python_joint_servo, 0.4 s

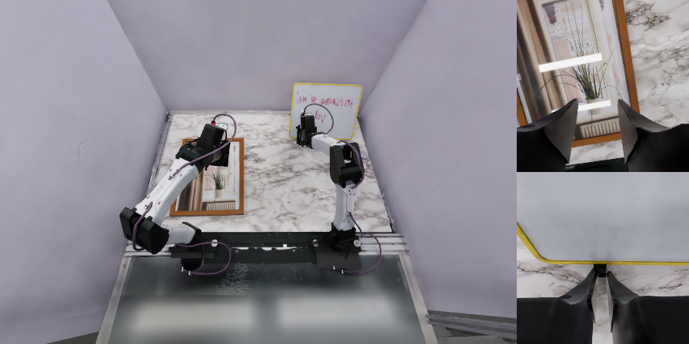R joints 13 126 87 -6 10 9, 543 -203 31, 73 -1 -69, -1 -100 0, 13. L joints -27 73 73 -50 -11 -14, 296 187 219, 65 -10 -75, -15 -99 0, 48. Camera -187 38 959, 49 -1 -87, 0 -100 1
right.servo_j([0.234, 2.194, 1.523, -0.097, 0.170, 0.152])
right.gripper.move(0.013)
left.servo_j([-0.469, 1.270, 1.266, -0.865, -0.192, -0.245])
left.gripper.move(0.048)

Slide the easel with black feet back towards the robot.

right.servo_j([0.275, 2.055, 1.341, -0.062, 0.172, 0.157])
right.gripper.move(0.000)
left.servo_j([-0.469, 1.270, 1.266, -0.863, -0.194, -0.245])
left.gripper.move(0.050)
